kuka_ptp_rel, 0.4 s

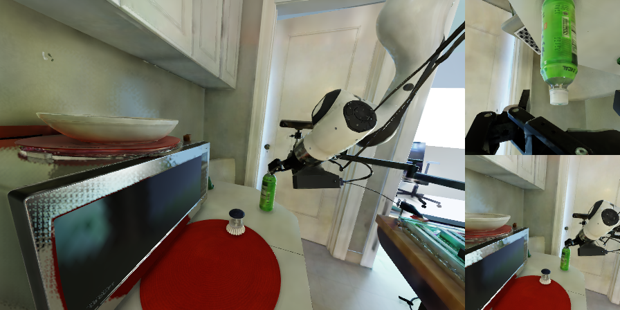R joints -46 14 31 -145 -115 135 147, 475 -225 219, 37 -69 -62, 87 49 -3, 88. Camera 478 391 400, 31 -93 -21, -94 -33 7

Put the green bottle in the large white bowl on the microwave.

PTP_REL {A1 0.66, A2 4.78, A3 -0.36, A4 1.88, A5 -1.71, A6 -4.61, A7 3.17}
